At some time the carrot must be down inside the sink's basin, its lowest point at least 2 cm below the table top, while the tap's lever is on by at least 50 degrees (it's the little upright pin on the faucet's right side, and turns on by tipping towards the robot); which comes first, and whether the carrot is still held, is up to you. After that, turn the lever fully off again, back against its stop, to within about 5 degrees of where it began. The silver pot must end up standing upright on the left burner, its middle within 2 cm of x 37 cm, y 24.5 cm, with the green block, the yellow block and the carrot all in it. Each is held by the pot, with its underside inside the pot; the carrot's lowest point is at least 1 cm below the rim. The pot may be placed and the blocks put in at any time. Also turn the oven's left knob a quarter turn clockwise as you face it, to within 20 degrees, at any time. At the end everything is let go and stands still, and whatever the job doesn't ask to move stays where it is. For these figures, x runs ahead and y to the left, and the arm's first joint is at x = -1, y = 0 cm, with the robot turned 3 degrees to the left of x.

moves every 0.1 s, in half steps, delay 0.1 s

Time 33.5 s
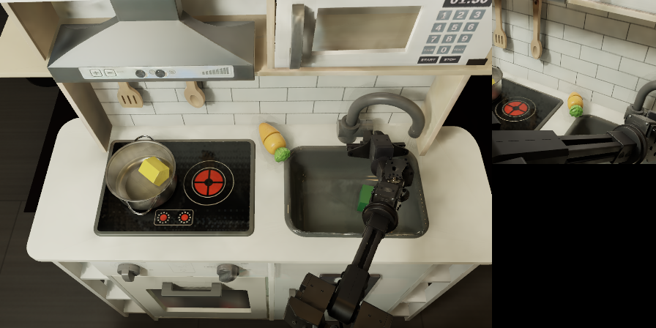C560 R543676363504551586400504503008

R503508496
R505506497
R502504498
R502504498
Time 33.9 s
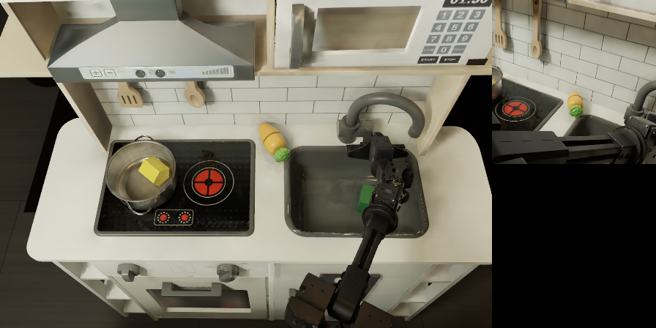C560 R543677363504551586400502503008

R502504498
hold
hold
R500500500498500500516
